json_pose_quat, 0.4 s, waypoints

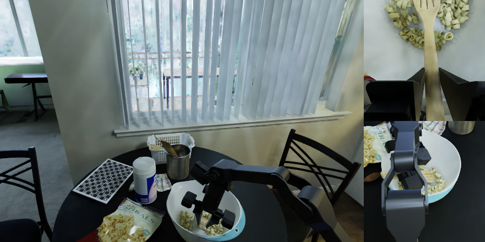R 421 280 152, 1 26 -97, -62 -76 -21, 18. Camera -98 517 818, 87 -26 -41, -28 -96 2
{"arm": {"position": [0.421, 0.280, 0.152], "rotation": [0.124, -0.937, 0.325, 0.038], "gripper": 0.018}}

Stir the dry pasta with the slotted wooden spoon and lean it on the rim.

{"arm": {"position": [0.426, 0.281, 0.153], "rotation": [0.125, -0.904, 0.409, 0.030], "gripper": 0.000}}
